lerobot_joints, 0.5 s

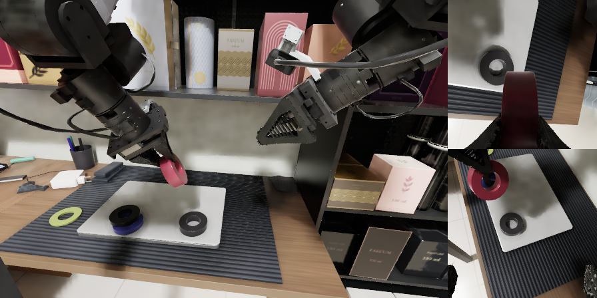R joints 21 147 21 77 -32 -37, 237 -46 314, 33 68 -65, 93 -36 9, 94. L joints -7 163 26 78 16 -30, 248 148 232, 46 -34 -82, 21 -86 47, 22. Camera -81 11 398, 92 7 -38, 9 -100 4
{"right_j1.pos": 21.5, "right_j2.pos": 147.1, "right_j3.pos": 20.8, "right_j4.pos": 77.3, "right_j5.pos": -31.7, "right_j6.pos": -37.4, "right_grip.pos": 100, "left_j1.pos": -7.2, "left_j2.pos": 163.1, "left_j3.pos": 26.1, "left_j4.pos": 78.4, "left_j5.pos": 15.7, "left_j6.pos": -30.3, "left_grip.pos": 23}

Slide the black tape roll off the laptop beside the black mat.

{"right_j1.pos": 22.3, "right_j2.pos": 164.2, "right_j3.pos": 38.5, "right_j4.pos": 74.9, "right_j5.pos": -43.9, "right_j6.pos": -49.7, "right_grip.pos": 100, "left_j1.pos": 4.0, "left_j2.pos": 179.3, "left_j3.pos": 37.2, "left_j4.pos": 77.5, "left_j5.pos": 32.1, "left_j6.pos": -23.1, "left_grip.pos": 11}
